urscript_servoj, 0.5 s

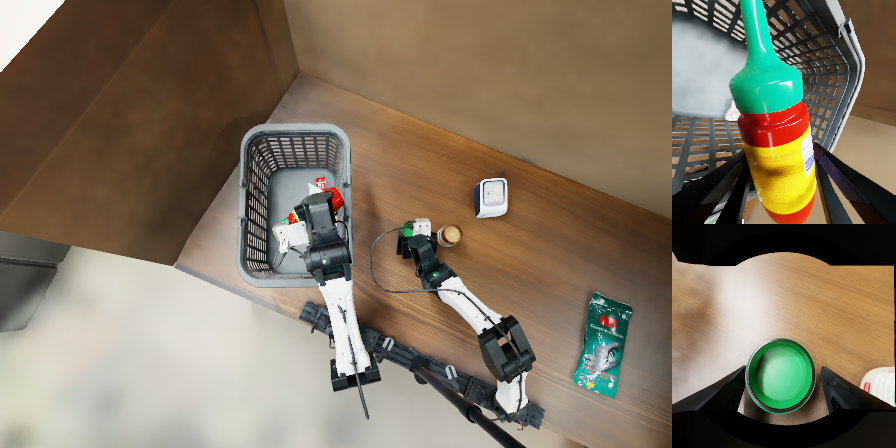R joints 54 132 84 -2 17 19, 371 170 18, 60 32 -73, 48 -88 1, 83. L joints 37 76 87 -66 -9 -98, 247 464 314, 38 47 -80, 56 58 60, 59. Camera 92 328 1199, 17 7 -98, 41 -91 0
servoj([0.9400, 2.3026, 1.4596, -0.0303, 0.2998, 0.3246]) # right
rq_move(48) # right
servoj([0.6371, 1.3265, 1.5252, -1.1537, -0.1588, -1.7176]) # left
rq_move(109) # left

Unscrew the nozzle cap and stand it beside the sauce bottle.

servoj([0.9547, 2.1919, 1.4419, -0.1167, 0.3105, 0.3438]) # right
servoj([0.4462, 1.1770, 1.4780, -1.0650, -0.2710, -1.6346]) # left
rq_move(210) # left
